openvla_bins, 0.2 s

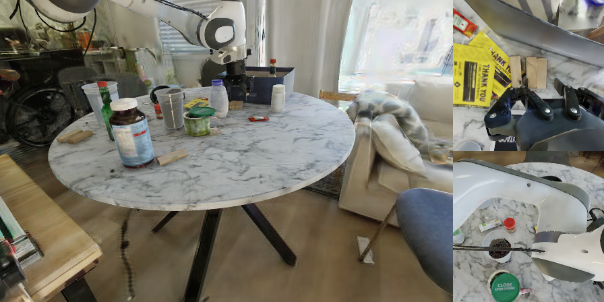R 46 -216 924, 9 76 65, 99 2 -17, 62. Camera 284, -4 -88 -47

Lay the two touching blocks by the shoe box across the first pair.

128 128 128 128 128 128 179
